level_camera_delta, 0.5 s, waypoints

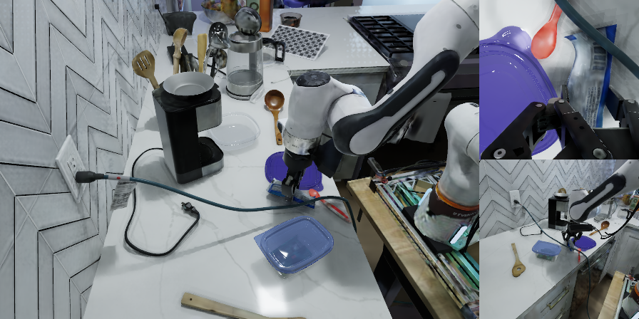R 144 659 621, -2 100 -1, -47 -2 -88, 45. Camera 688, 0 66 76, 100 0 0

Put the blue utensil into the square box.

R489446532500498498460
